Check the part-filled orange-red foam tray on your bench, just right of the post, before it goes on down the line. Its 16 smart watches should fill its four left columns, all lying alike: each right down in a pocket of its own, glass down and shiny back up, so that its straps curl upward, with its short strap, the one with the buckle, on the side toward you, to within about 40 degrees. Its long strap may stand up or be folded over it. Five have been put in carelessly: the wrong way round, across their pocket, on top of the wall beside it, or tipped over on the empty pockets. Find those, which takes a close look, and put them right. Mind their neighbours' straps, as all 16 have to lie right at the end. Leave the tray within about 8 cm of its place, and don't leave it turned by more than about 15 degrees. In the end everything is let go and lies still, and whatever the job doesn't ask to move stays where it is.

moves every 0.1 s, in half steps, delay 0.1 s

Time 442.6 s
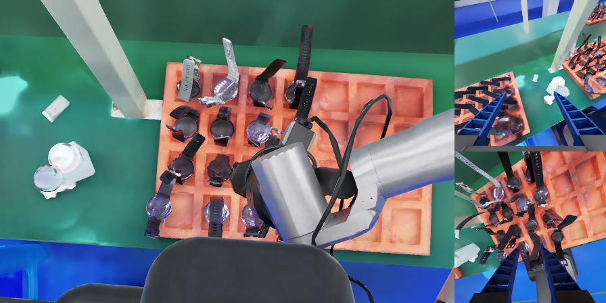C580 R509759283490597520588518456043e575658280 L391733288532560573591503458102e404708184

R499558510493504502500
R497548506e498542496
R500540503e498540496
R497532500
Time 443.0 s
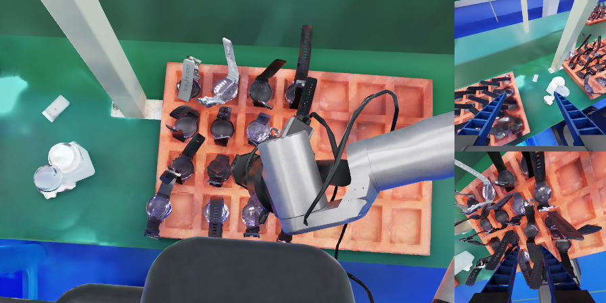C580 R509768285489598518587518454043e575665279 L391733288532560573591503458102e404708184

R496526502
R497522500
R500516497
R499514499
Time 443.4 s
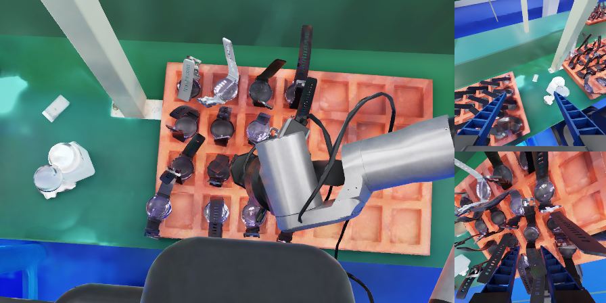C580 R509773286489598517587518454043e574669279 L391733288532560573591503458102e404708184

R499512499
R500512500
R500512500
R499512499
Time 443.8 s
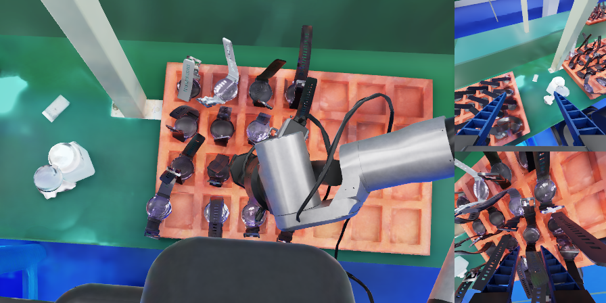C580 R508775286489598517587518454043e573670279 L391733288532560573591503458102e404708184

R500512497
R500508497500498500460
R500504497500498500460
R500502497500500500471
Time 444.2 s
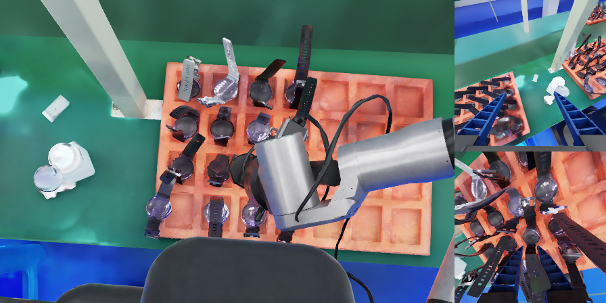C580 R508776286489598518587518454025e573671279 L391733288532560573591503458102e404708184

R500502497500500500481
R500502497499500499481
R500502497499500499481
R501500499e506506497
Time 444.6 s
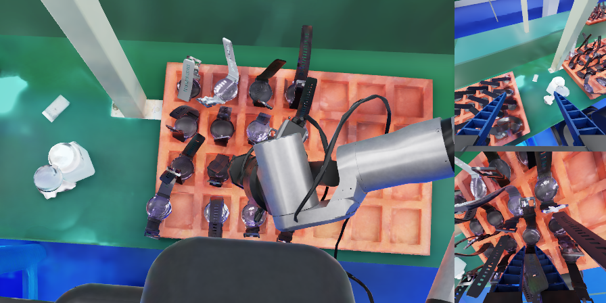C580 R508777286490598517587517454020e573672279 L391733288532560573591503458102e404708184

hold
hold
hold
hold
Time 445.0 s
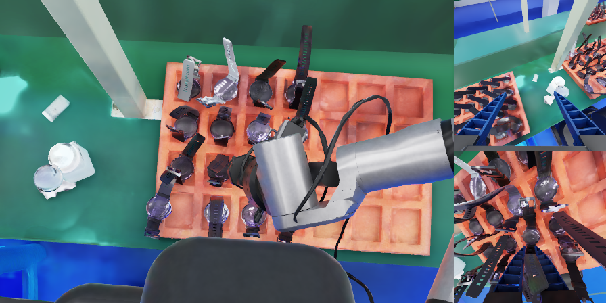C580 R508777286490598517587517454020e573672279 L391733288532560573591503458102e404708184

R501494501
R501490501
R499478501
R499468501
R497458500
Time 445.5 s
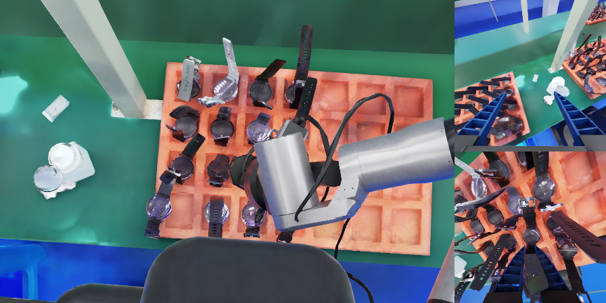C580 R508774285490598516587516454020e574670279 L391733288532560573591503458102e404708184

R499454501
R497432497
R497412494
R494402497
